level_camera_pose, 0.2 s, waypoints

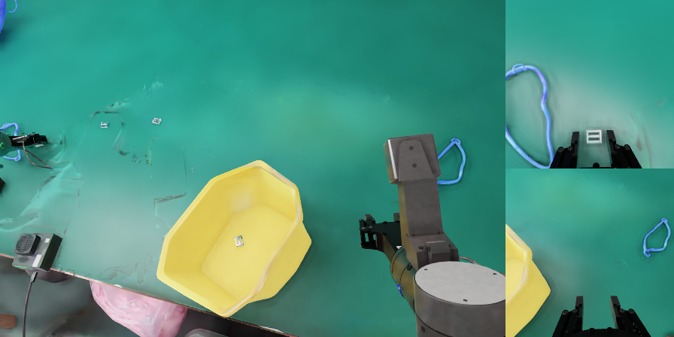R 121 519 198, 0 77 64, 100 0 1, 34. L -676 689 530, -13 81 57, 98 0 22, 34. Camera 706, -12 86 50, 99 14 0
R530630300500577564600500501034 L331672382487581557598500522034

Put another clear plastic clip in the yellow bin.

R530630300499577564600500501034 L331674383487581557598500522000
